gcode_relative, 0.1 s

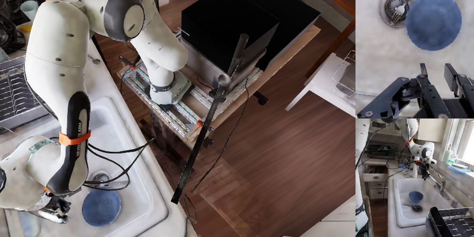R 594 156 117, 2 1 -100, 6 100 1, 30. Camera 358 475 918, -30 -31 -90, -72 70 0

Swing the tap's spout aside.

G91 G1 X10.9 Y7.8 Z0.0 A0.1 B0.0 C-0.8 S30.3
